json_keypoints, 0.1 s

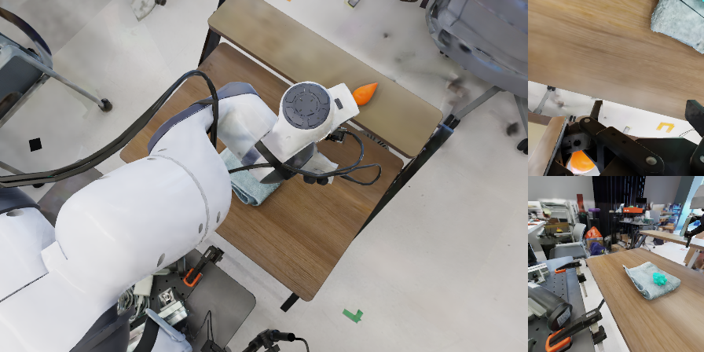R 720 -128 140, 32 6 -95, -34 94 -5, 89. Camera 381 -259 948, 22 18 -96, 64 -77 0
{"arm": {"points": [681.6, -135.7, 253.3, 738.6, -179.8, 142.8, 701.4, -77.0, 136.9]}}

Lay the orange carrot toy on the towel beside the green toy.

{"arm": {"points": [723.9, -142.3, 262.2, 772.6, -190.7, 149.5, 752.8, -82.7, 148.1]}}
